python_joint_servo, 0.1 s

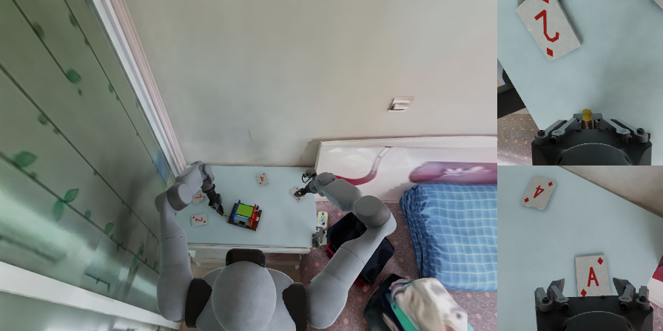R joints 39 51 -110 71 101 -27 -17, 630 -268 65, 34 24 -91, 56 -83 0, 75. L joints -28 -74 124 -41 102 17 -79, 497 166 31, -42 -36 -84, 90 -27 -34, 13. Camera -103 -24 1396, 56 3 -83, 3 -100 -2
right.servo_j([0.687, 0.894, -1.921, 1.247, 1.763, -0.473, -0.294])
right.gripper.move(0.075)
left.servo_j([-0.488, -1.287, 2.167, -0.710, 1.779, 0.294, -1.375])
left.gripper.move(0.013)

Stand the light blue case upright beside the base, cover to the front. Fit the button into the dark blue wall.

right.servo_j([0.674, 0.923, -1.953, 1.205, 1.753, -0.443, -0.335])
right.gripper.move(0.076)
left.gripper.move(0.000)
